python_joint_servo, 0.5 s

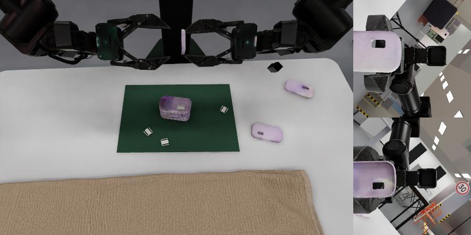R joints -57 -64 98 -108 -90 -7 46, 329 -26 205, 3 100 0, 76 -2 -64, 61. L joints -47 63 -84 -106 85 1 -47, 321 11 192, -3 -100 -1, -77 2 64, 46. Camera 715 -23 559, -47 1 -88, 4 100 -1
right.servo_j([-1.002, -1.119, 1.705, -1.884, -1.573, -0.120, 0.800])
right.gripper.move(0.061)
left.servo_j([-0.829, 1.091, -1.469, -1.856, 1.476, 0.015, -0.817])
left.gripper.move(0.046)

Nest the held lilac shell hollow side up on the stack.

right.servo_j([-0.998, -1.112, 1.705, -1.878, -1.572, -0.126, 0.804])
right.gripper.move(0.062)
left.servo_j([-0.821, 1.091, -1.473, -1.861, 1.482, 0.009, -0.814])
left.gripper.move(0.036)
